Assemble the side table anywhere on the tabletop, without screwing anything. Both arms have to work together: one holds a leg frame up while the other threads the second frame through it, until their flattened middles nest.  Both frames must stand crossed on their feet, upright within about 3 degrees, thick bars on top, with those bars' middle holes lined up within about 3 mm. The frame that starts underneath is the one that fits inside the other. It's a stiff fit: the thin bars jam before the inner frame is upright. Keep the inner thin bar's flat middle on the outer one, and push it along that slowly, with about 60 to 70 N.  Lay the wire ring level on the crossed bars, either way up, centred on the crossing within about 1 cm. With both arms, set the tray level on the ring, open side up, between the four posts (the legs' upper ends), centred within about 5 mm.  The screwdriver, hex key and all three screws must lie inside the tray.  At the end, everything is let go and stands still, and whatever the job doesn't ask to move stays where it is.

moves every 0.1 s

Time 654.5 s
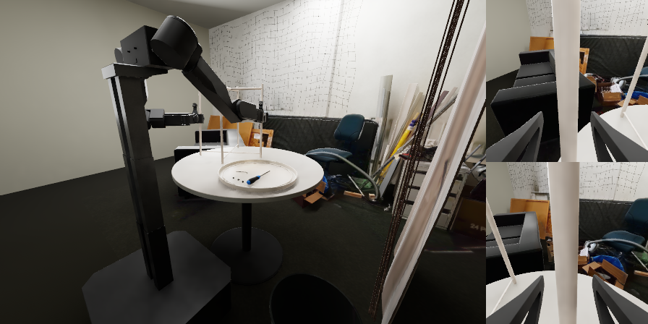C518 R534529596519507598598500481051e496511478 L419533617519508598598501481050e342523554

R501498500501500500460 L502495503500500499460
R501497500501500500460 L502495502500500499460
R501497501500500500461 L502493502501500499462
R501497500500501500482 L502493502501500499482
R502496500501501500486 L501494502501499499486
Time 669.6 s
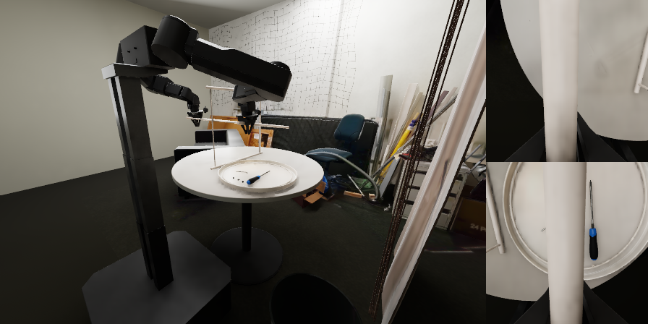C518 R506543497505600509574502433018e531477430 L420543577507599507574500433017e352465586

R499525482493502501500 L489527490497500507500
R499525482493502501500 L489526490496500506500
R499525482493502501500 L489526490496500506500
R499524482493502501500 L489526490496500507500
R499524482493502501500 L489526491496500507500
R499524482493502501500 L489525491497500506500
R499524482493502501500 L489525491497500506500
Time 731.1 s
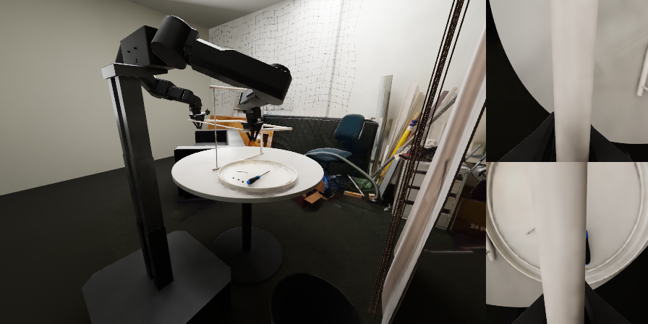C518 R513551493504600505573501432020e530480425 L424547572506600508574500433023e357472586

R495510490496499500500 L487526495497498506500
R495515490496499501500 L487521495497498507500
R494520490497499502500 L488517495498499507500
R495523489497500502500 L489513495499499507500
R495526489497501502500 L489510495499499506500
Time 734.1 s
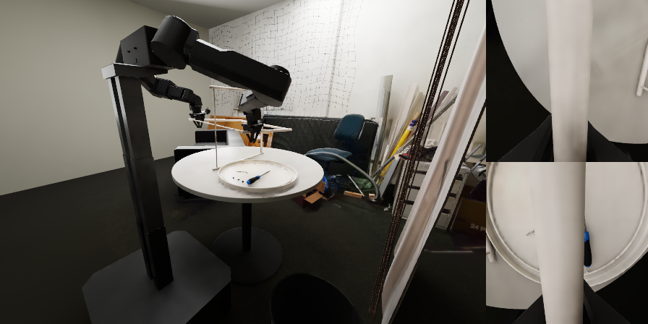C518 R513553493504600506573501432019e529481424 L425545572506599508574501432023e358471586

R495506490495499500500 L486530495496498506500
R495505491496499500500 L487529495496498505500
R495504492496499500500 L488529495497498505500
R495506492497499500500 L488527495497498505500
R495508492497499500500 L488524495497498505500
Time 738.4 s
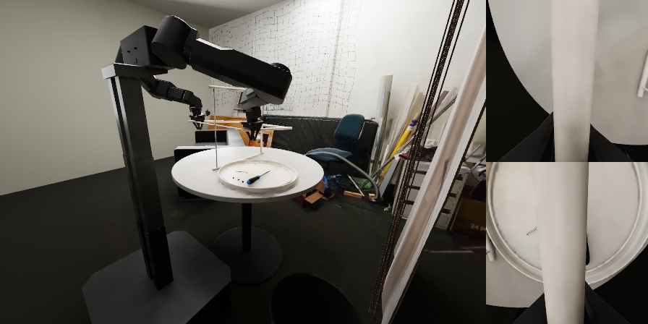C518 R513551493505600506574500433019e530480425 L425548572506600507575500433023e357473586

L498503499
L498503499
R499503499 L496505498
R498505497 L495507498499499503500
R497508496499500501500 L493510497498499504500
R496511496 L492511497498500504500
R496510495 L492511497498500504500
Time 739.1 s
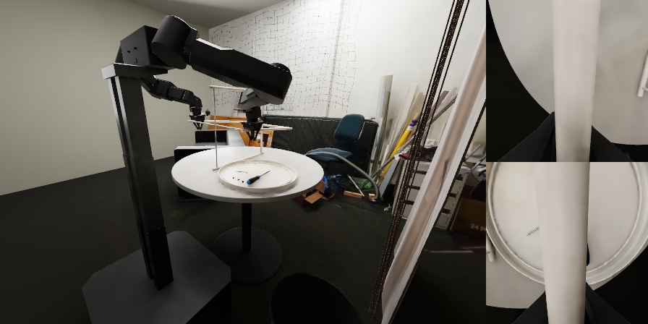C518 R513551493505600506574500433020e530480425 L425548572506600507574501433023e357473586

R496513494 L491513496499499505500
R495515493497500502500 L489516496498498505500
R495515493497500502500 L489516496498499505500
R495517491496500502500 L487519495498499506500
R494520490496501502500 L485521494497499507500
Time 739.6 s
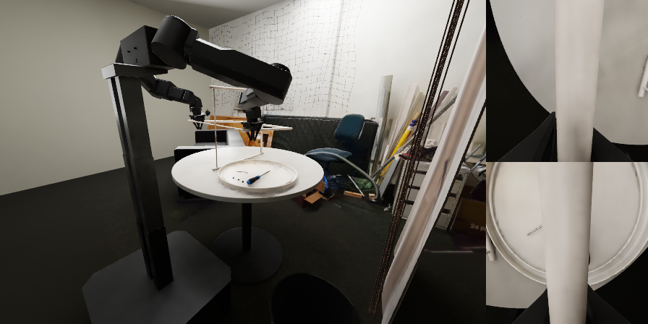C518 R513551493505600507574501433020e530480424 L424547573505600507575501434023e358473586

R494520490496501502500 L485521494497499507500
R494519490496501502500 L486521494498499506500
R494519490496501502500 L486521495498499506500
R494519490496501502500 L485521494497499506500
R494519490496501502500 L485521494497499506500
R494519490496501502500 L485521494498499507500
R494519490496500502500 L486521494498499506500
R494519490496500502500 L486521494498499506500
R494520489495501502500 L485522493497499507500
R494522488495501502500 L484523493497499507500
R493523487495501502500 L483525493497499507500
R493524486494501503500 L482526493497499507500
R493524486494501503500 L482526493497498508500
R493524486494501502500 L482526493497498508500
R493524486494501502500 L482526493497499507500
R493524486494501502500 L482526493497499507500
R493524486494501502500 L482526493497498507500
R493524486494501502500 L482526493497498507500
R493524486495501502500 L482526493497499507500
R493524486495501502500 L482526493497499507500
R493525485494501503500 L481527493497498508500
R492526484494501503500 L480528492497498508500
R492528483493501503500 L480529492496498508500
R492529482493501503500 L479530492496499509500
R492529482493501503500 L479530492496498509500
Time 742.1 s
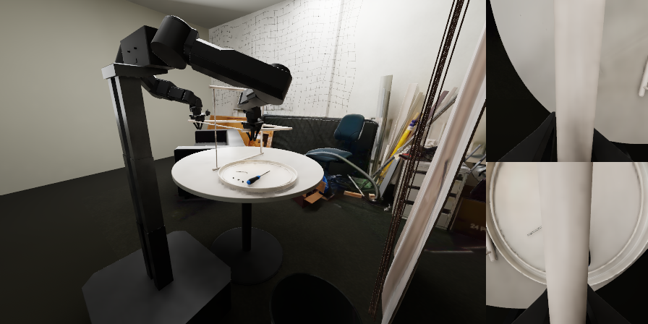C518 R513551493505600507574501433020e530480424 L424547572504600507575501434023e358472586

R492529482493501503500 L479530492497498508500
R493529482493502503500 L479530492497498508500
R493529482493502503500 L479530492497498508500
R493529482493501503500 L479530491496499508500
R493529482493501502500 L479530491496499508500
R493529482493502502500 L479530492497498508500
R493529482493502502500 L479530492497498509500
R500500500500500500500 L500500500500500500500
hold
R500500499 L499500499
R500499499 L499502499
R500498499 L499503499
L499502499
R499501499 L497505499
R498504498499500500500 L496508498499500502500
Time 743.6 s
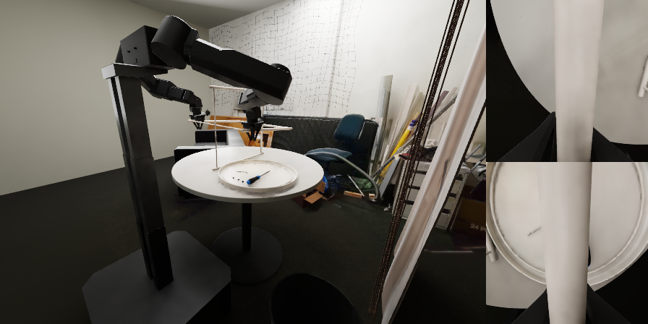C518 R513551493505600507574501433020e530480424 L424547573505600508575501434023e358472586

R497506496 L495508498
R497508495 L494510497499499503500
R497510494498500501500 L492512496498499504500
R495513493497500501500 L490514495498500504500
R495515492497500502500 L489516496498499505500
R494517491496500502500 L487518495498499506500
R493523489496501502500 L485518494498499507500
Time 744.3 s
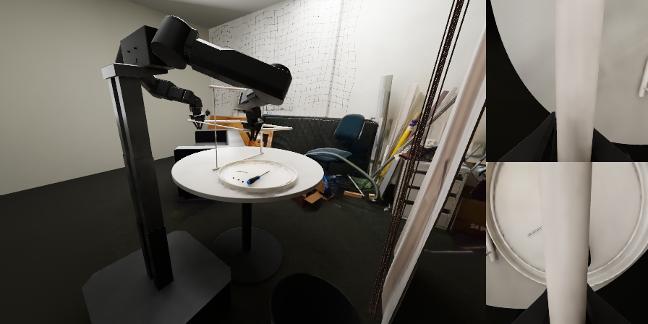C518 R513551493505600507574501433020e530480424 L424547573505600508575502434023e358472586

R492529487495501503500 L483517493498499508500
R492532487496501504500 L484515493498499508500
R492533487495501504500 L485514493499500508500
R493528486494501502500 L485519492498500507500
R494523486494501501500 L485524491497500506500
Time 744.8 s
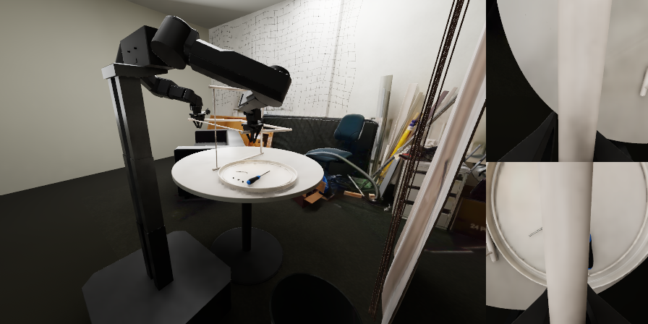C518 R513554494503600509574503433020e529482423 L424545573502600508576504435023e359471586

R494519487494501501500 L484528492497500505500
R493515486493500501500 L484532492496500505500
R494512487493500501500 L483535492496499505500
R494510487494499500500 L483537492496498505500
R494511487494499500500 L482536492495498506500
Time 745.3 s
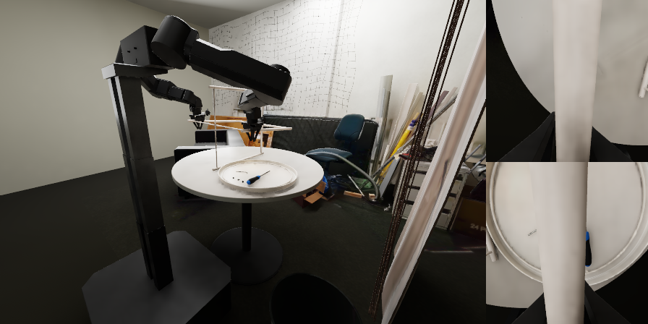C518 R513551493504600507574502432020e530480424 L424547573505600508575502434023e358472586

R494511487494499500500 L482536491495498507500
R494516487495500501500 L483531492496498507500
R493521487495500501500 L483526492497498507500
R494526486495500502500 L483521492497499508500
R493529486496500502500 L484518492497499508500
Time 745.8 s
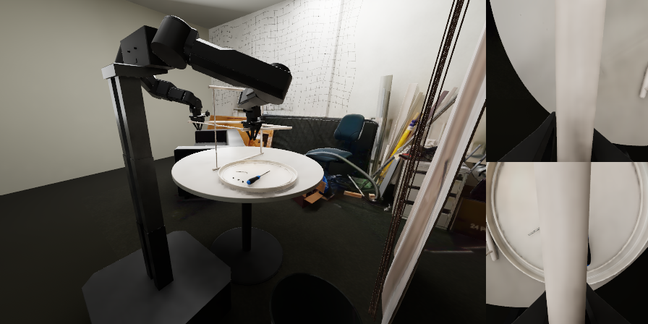C518 R513551494505600507574501433020e530480425 L424549573504600507575502434023e358473586

R493532486496500503500 L485514492498500508500
R493534485495501504500 L485513492499500507500
R494534484495502503500 L486513491499500507500
R494533484494502503500 L486514491498500507500
R494527484494502502500 L486519491498501506500
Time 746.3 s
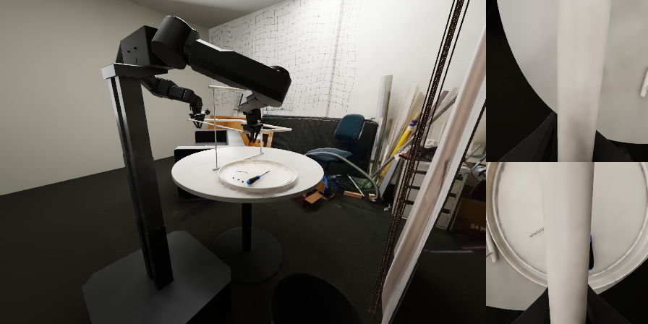C518 R512554494503600509575504434020e529482424 L424546573502600508576504435023e359471586

R494523484493502502500 L485524491497501505500
R494519485493501501500 L484528491497500505500
R494515485493500501500 L484532492496499505500
R494512485493500501500 L483535491496499505500
R495511485494500500500 L483537491495499506500
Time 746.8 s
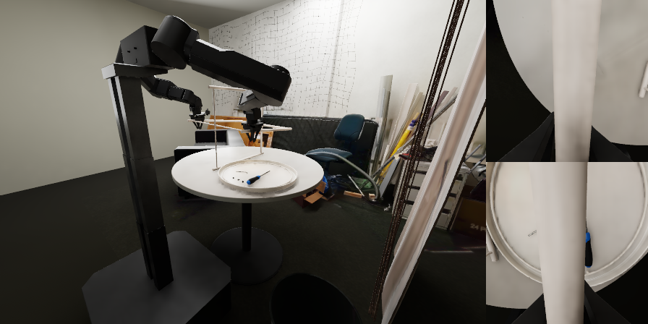C518 R513552494504600507574502432020e530481424 L424547573505600508575502434023e358472586

R495511486494499500500 L483536491495498507500
R494512485494499500500 L483536491495498506500
R495517485494500501500 L484530491496499507500
R494522485495500502500 L483525491497499507500
R494526485495500502500 L484521491498499508500
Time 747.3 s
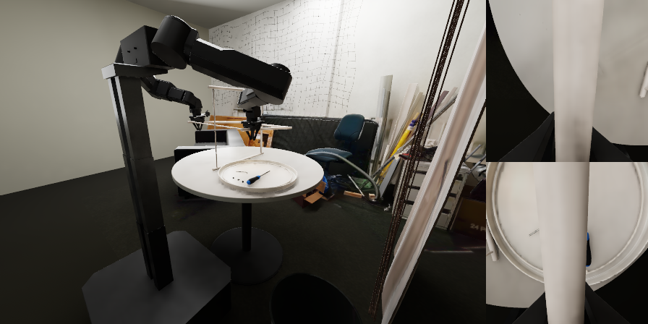C518 R513550494505600507574501433019e530480425 L424549573504600507575501434023e357473586

R494529485495500502500 L484517491498499508500
R494533484495501503500 L485514491498500508500
R493535484495502503500 L486512491498501507500
R494534484495502503500 L486513491499501507500
R493533484494502503500 L486514491499501507500
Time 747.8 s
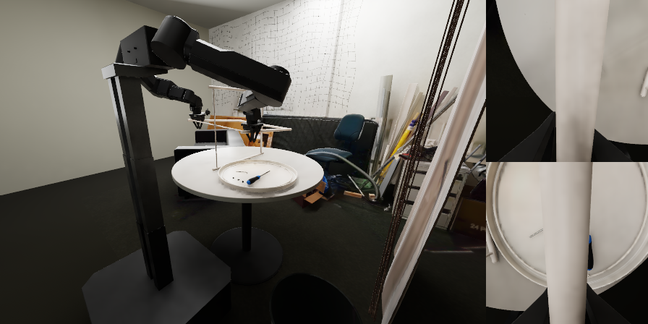C518 R513553494504599509575503433020e529482424 L424546573502600508576504435023e359471586

R493528484493502503500 L485520491497501506500
R494524484493501502500 L485524491497500505500
R493519485493501502500 L484528492497499505500
R494516485493501501500 L484531491496499505500
R494513485493500501500 L483535491495499505500
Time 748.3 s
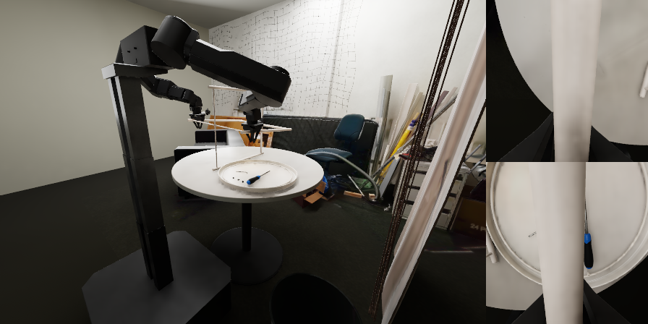C518 R513553494504600508574503432020e529482424 L424546573504600508575503434023e358471586

R495511485493499500500 L483537491495499506500
R494511485494499500500 L482537491495498506500
R494511485494499500500 L482536491496498506500
R494516486495500501500 L484529491496499507500
R494520487495500502500 L485524491497499507500
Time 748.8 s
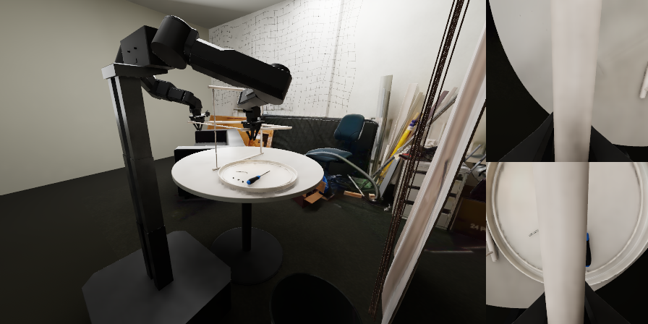C518 R513550494505600507574501433020e530480425 L424549573505600507575501434023e357473586

R495521486495500502500 L486521492497499507500
R495522487496500502500 L487519491497500506500
R495522488496500502500 L488516492498500506500
R496523488496501502500 L489513493498500506500
R495522488496501502500 L489514493498500506500
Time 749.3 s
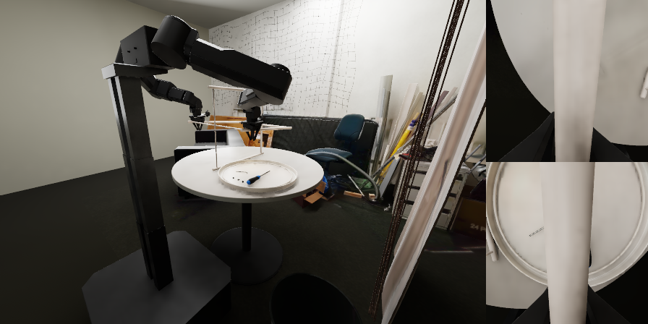C518 R513551494505600508575502434020e530480425 L424549573503600507576502435023e358473586

R495521488496501502500 L490515493498500505500
R495520488495501502500 L489516493498501504500
R495520488495501502500 L489516493498501504500
R495520488495501502500 L489516493498500505500
R495520488495501502500 L489516493499500505500
R495520488495501502500 L489516493498500505500
R495520488495501502500 L489516492498501504500
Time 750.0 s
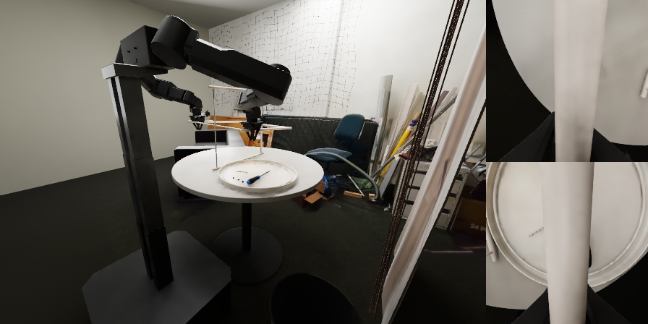C518 R513551494505600508575502434020e530480424 L424549573503600507576502435023e358473586

R495520488495501502500 L489516493498501504500
R494526486495502503500 L487516492498500506500
R493533483494502503500 L485516491498500507500
R493535483494502503500 L485514491498500507500
R493536483494502503500 L485514491498501507500
R493530483494501503500 L484519491498500507500
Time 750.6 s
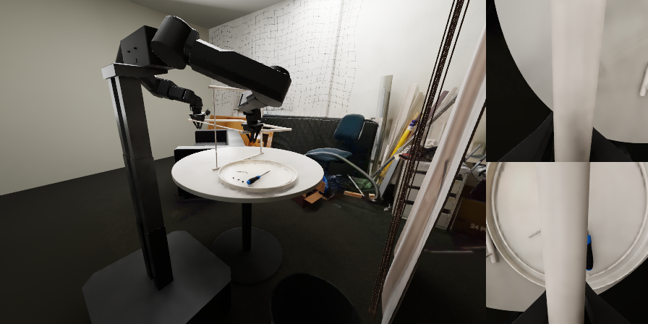C518 R513554494504599509574503433020e529482424 L424546573502600507575503434023e359471586

R493525483493501503500 L484525491498500506500
R493520483492501502500 L483530491497500505500
R494516483492501501500 L482534491496500505500
R494512484493500500500 L482537491495499506500
R494511484493500500500 L482539491495498506500
